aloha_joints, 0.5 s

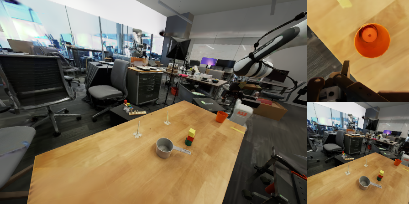R joints -22 31 -14 -109 11 140 -8, 518 -362 181, 1 0 -100, 56 83 1, 88. Camera 385 557 452, 66 -61 -44, -63 -77 12
[-0.388, 0.536, -0.238, -1.906, 0.187, 2.437, -0.141, 1.00]

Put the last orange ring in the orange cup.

[-0.376, 0.512, -0.249, -1.924, 0.172, 2.420, -0.115, 1.00]
